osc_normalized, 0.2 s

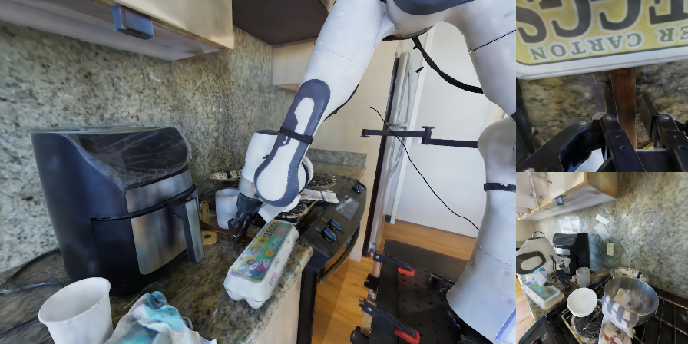R 584 66 16, 29 0 -96, 0 100 0, 30. Camera 218 524 385, 53 -81 -26, -84 -55 1

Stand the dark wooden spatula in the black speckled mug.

[0.024, 0.090, 0.003, -0.003, -0.006, 0.003, 0.32]
